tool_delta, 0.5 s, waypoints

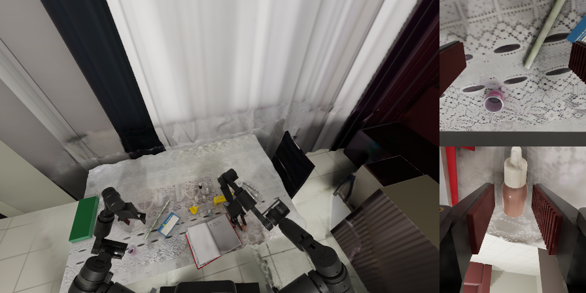R 112 1216 446, 35 86 -36, 72 0 69, 34. L -526 1123 432, 2 100 0, 100 -2 5, 86. Camera 1244, -2 73 68, 100 3 0

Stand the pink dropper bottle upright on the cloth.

R505502509500500501502 L500500500500500500500
